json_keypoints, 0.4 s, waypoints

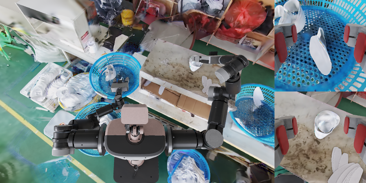R 545 -462 197, 67 0 -74, 0 -100 0, 106. L 656 148 -248, 79 4 -62, 5 -100 -1, 106. Camera -165 -9 1028, 47 0 -88, 0 -100 0
{"right": {"points": [464.8, -462.3, 286.0, 545.3, -399.4, 196.9, 545.6, -525.4, 197.5]}, "left": {"points": [561.6, 143.3, -174.5, 659.0, 85.4, -248.8, 653.0, 211.0, -248.1]}}

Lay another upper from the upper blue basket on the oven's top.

{"right": {"points": [464.9, -462.3, 285.9, 545.3, -399.7, 196.7, 545.6, -525.2, 197.3]}, "left": {"points": [572.4, 155.5, -186.2, 665.0, 113.2, -260.0, 669.2, 188.0, -259.5]}}
